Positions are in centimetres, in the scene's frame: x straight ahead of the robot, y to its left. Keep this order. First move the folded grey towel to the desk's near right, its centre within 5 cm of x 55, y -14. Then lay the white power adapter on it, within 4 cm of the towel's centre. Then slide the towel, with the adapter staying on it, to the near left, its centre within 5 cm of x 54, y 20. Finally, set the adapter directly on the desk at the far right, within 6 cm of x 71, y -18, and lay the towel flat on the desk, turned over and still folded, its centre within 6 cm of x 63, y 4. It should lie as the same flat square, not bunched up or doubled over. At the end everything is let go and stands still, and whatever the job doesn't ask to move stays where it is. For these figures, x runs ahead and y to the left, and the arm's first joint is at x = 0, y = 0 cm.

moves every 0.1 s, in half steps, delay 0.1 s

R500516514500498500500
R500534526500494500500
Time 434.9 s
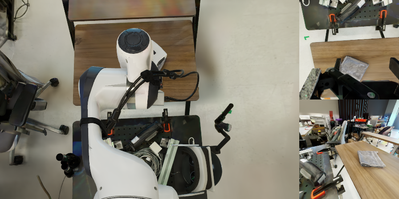C576 R490723313501600499400501502087e488639195

R500556545500490500500
R502572559500488500500
R503580565500486500500
R503560551500488500500
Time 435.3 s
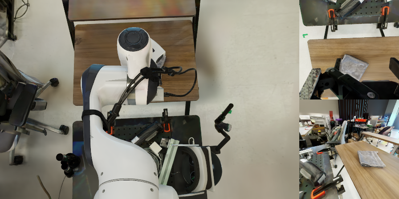C576 R489729317501600499400501499087e488638200

R505560552500488500500
R506558558500488500500
R507564566502486500500
R507548554500488500500
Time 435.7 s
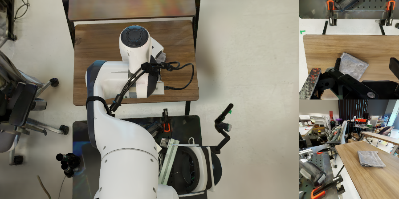C576 R489741325501600499400501494087e488636212

R506552558500488500500
R505556566500486500500
R506564574502486500500
R506550560500488500500
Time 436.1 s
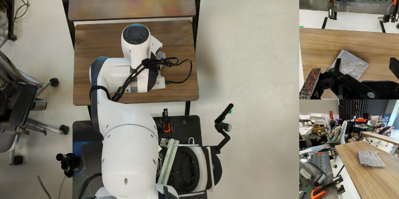C576 R489750332501600499401501489087e488635223

R506554562500488500500
R505556566500488500500
R506564574502486500500
R506550562502488500500
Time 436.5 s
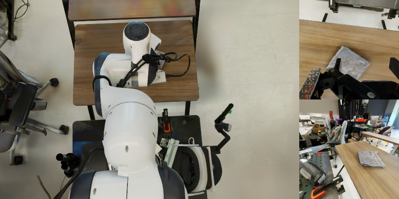C576 R489759339501600499401501483087e488636234

R505556564500488502500
R505558568500488502500
R503566576502486502500
R501552563502490502500
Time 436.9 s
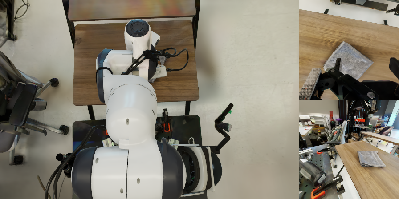C576 R490767346501600499402501478087e488639245

R501558565502490502500
R500560569502488502500
R501568575502488502500
R501552563502490502500
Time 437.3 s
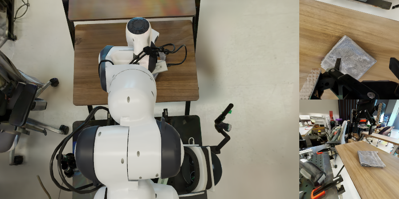C576 R490776353502600499404501473087e488643256

R501558565502490502500
R500562569502488502500
R499568577501488504500
R499554565501490504500
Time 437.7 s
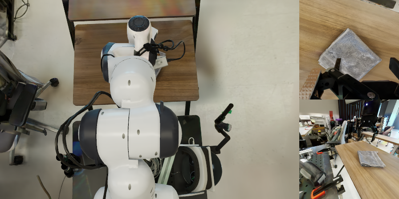C576 R490785360502600499405501468087e488648266

R499556565501490504500
R499554563504490503500
R499550563503490505500
R500546559503492505500
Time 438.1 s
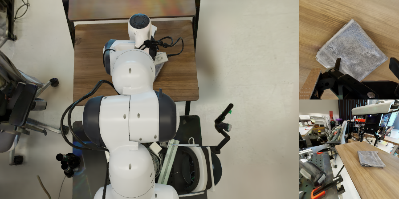C576 R490794367502600499407501464087e487655275

R499540553503492505500
R499526542503494505500
R498520536503496505500
R499516532503496505500
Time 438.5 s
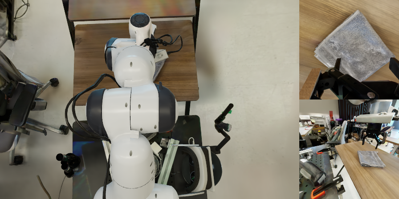C576 R490799371502600499408501461087e488660280

R499514532503496505500
R499514530503496505500
R499516530501496504500
R499516530501496504500
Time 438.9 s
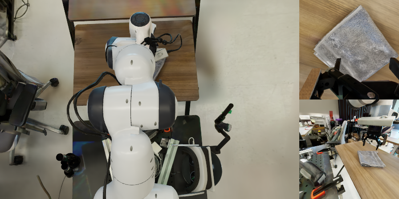C576 R490802374502600499409501459087e488662283

R499514528
R500508522
R499504518
R499500516
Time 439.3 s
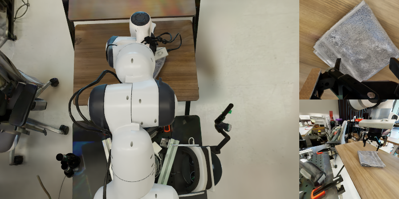C576 R490804376502600499409501459087e488665285

R500498514
R500498512
R500498510
R499500506
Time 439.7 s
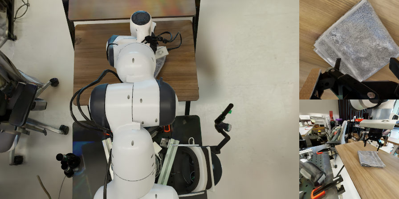C576 R490804377501600500409501458087e488665285

hold
hold
R496500497
hold
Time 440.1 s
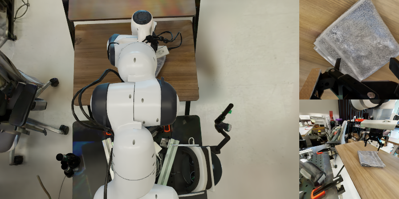C576 R490804378500600500409500458087e489666286

hold
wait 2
R502512498
R502528498
R504556499
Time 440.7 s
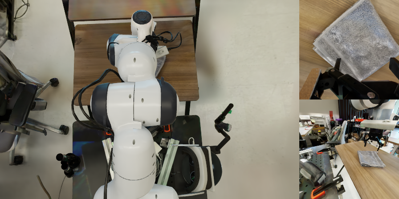C576 R490805377500600499409499458087e489666286

R506576501
R505570507
R506568511
R506558513
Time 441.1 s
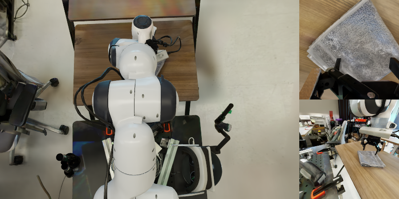C576 R490814376500600497409498458087e489670289

R506550515506500499500
R506542515506500499500
R504536513506498499500
R504524511
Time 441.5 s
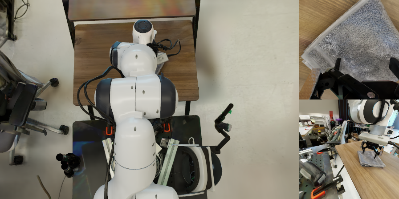C576 R491821376500600497409499458087e489675292

R504520511
R504518511
R504520511
R504524511
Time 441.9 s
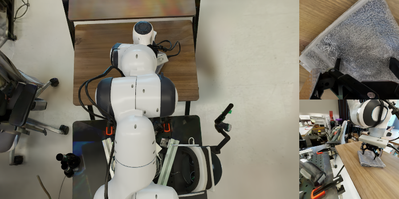C576 R491823376500600498409499458087e489677293

R504526511
R505524509
R505524509
R505524509
R505524509
R505524509
R505524509
R505524509
R505524509
R505524509
R505524509
R505524509
R505524509
R505524509
R505524509
R505524507
R505524507
R505524507
R505524507
R516522499
R528522491
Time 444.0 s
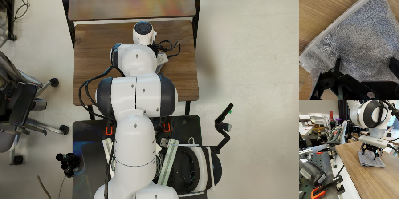C576 R491824376500600498409499458087e490677293

R551522472
R571520451
R561520450
R568516435
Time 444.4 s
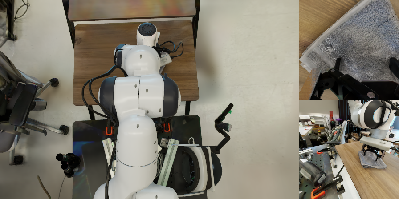C576 R496824376500600500410500457087e492677293

R572514423
R555512430
R560510421
R565508418
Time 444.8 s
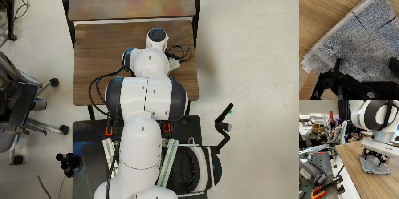C576 R505825371500600501409500458087e496675292

R549508427
R556506422
R561504419
R547504429
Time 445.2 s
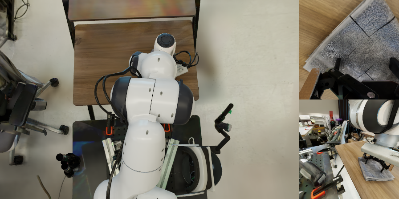C576 R513825365500600500409500458087e500673290

R546502431
R542502434
R530494444
R518486454
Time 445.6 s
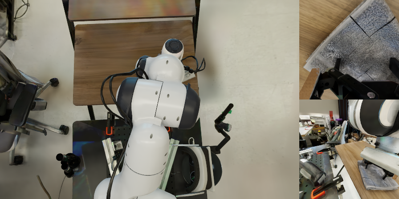C576 R520825359500600500409500458087e504671287

R506458465
R499432471
R496422475
R496420475
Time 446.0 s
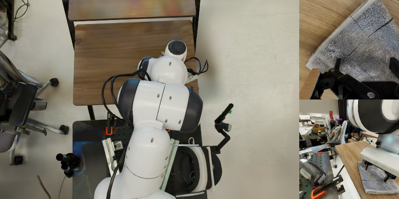C576 R522822357500600500409500458087e505668285

R496440475
R496462475
R496480475
R496488477
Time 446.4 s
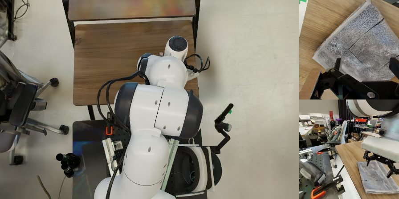C576 R522814357500600500409500458087e504663281

R497490479
R497488481
R499488484
R500488490
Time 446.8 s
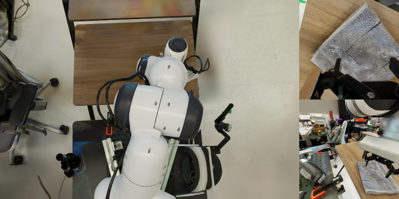C576 R522814355499600499409499458087e503662281

R501492494
R502496498
hold
R501504504
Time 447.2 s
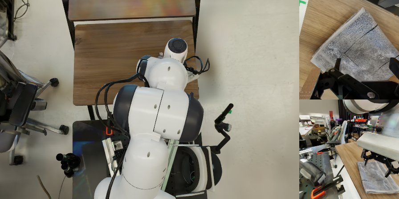C576 R522812353500600499410499457087e503660279

R501506506
R501506506
R501506504
R501506504
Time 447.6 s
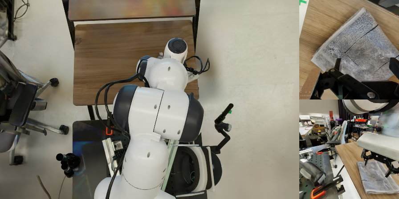C576 R522812353500600500410500457087e503660279

R502506502
R502506502
R502506502
R499504504
R499502504
R501502504
R501500504
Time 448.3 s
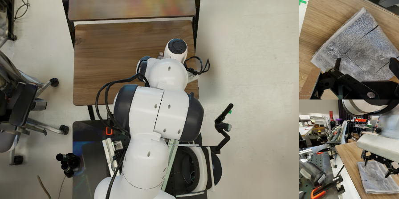C576 R522813353500600500410500457087e503661279

R501500504
R501500504
hold
hold
hold
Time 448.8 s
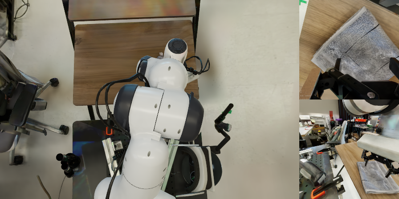C576 R522813354500600500410500457087e503661279

hold
hold
R491490480496498497468
R484480463494496497468
R472468438491492494471
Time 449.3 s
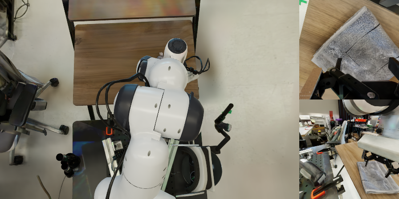C576 R522813354500600500410500457080e503661279

R464454415489488492480
R461442398488488490489
R470446414491492492500
R471442410491492492500
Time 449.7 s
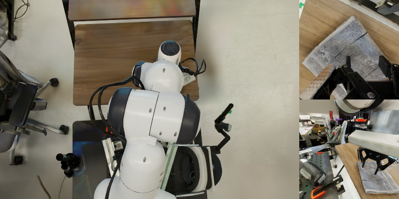C576 R517811347504600496412501452055e500657276

R474442404489490492500
R471440396487488492500
R474448412491492492500
R472446412491492492500
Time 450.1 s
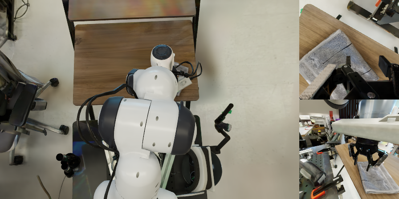C576 R514805337508599492415502447055e496651269

R471444406491490492500
R467442397489488492500
R474450414493492495500
R472448412493492495500
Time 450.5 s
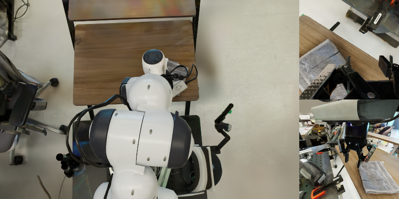C576 R510801328511599488418503443055e493646262

R473446408491492492500
R469444399489490492500
R473452418493492493500
R472452414493492493500
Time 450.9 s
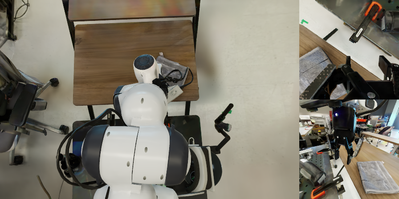C576 R506795317516597484421503438055e491641252

R471452408491490492500
R467452399491490492500
R466462391490488490500
R469472383490488488500
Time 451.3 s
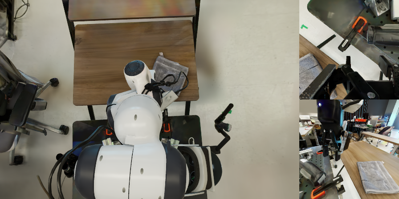C576 R503791308520596481424503435055e489638244

R477482397491490490500
R485500398490492490500
R491514399490494488500
R495518408490494488500
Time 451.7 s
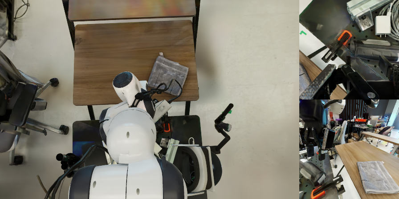C576 R499789294528593477429504430055e488636235

R494522414490494488500
R497520424491496490500
R495520432491496490500
R496518440493496493500
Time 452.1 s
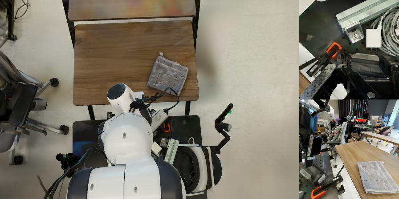C576 R499793283534590473431505428055e487636235

R497518449493496493500
R497512461495498495500
R496510467
R495510469
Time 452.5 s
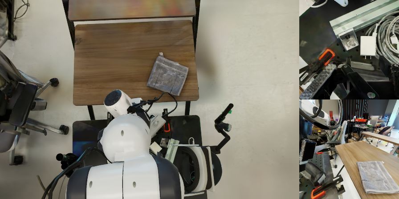C576 R499795278537588472432505427055e487636236

R496510467496498497500
R494512466
R494512466496498497500
R493512468
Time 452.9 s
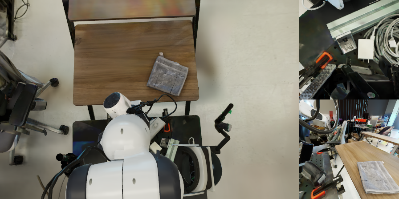C576 R500796275539587471433505426055e486636237

R492508474
R491506480
R493504485
R493504485
